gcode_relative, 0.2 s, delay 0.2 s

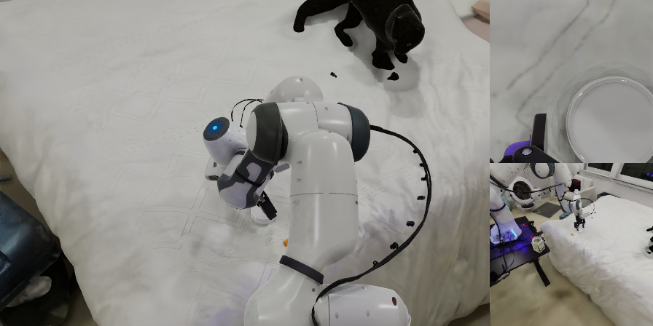R 627 -201 34, 4 -38 -92, -100 -8 -1, 88. Camera -607 420 1454, 67 -31 -68, -42 -91 0

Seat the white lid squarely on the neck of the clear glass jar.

G91 G1 X0.2 Y-0.2 Z0.4
